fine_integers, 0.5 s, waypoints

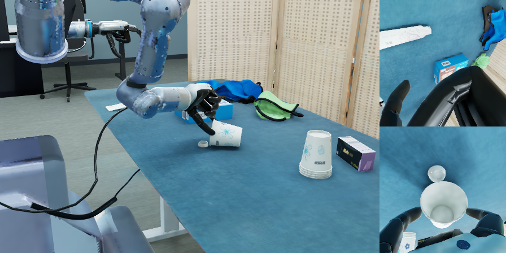R 413 -104 60, 51 -14 -85, 51 85 16, 64, tips 1 90 124, -6 142 145, -19 81 100, -37 87 96, -48 85 69. L 318 412 210, 49 -42 -76, 86 11 49, 95, tips 4 75 136, 11 155 145, 23 81 93, 34 84 74, 48 88 61. Camera -38 -1046 403, 36 88 -31, 93 -37 0
41330,-10420,6013,7472,24782,181,6445,132,9031,12440,-633,14156,14480,-1919,8099,10014,-3712,8723,9553,-4771,8524,6938,31849,41217,20991,17280,17178,682,9497,352,7495,13600,1064,15549,14459,2322,8142,9266,3380,8389,7410,4770,8779,6066

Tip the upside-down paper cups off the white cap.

42338,-11063,5900,7760,26141,-492,7631,119,8894,12587,-607,14381,14474,-1919,8099,10014,-3712,8723,9553,-4771,8524,6938,31849,41217,20991,17280,17178,682,9500,353,7495,13600,1063,15552,14458,2322,8142,9265,3379,8389,7408,4770,8779,6066
